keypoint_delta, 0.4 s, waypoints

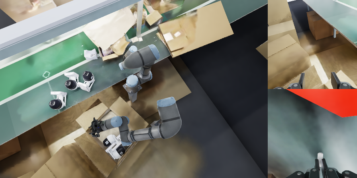R -132 1393 702, -42 91 -4, 8 -1 -100, 8. L -363 1114 -53, -80 56 -23, -19 12 97, 49. Camera 1419, 0 96 26, 100 0 0

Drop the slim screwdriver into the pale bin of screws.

R501497500500499492498500508 L500500499501501496500502505
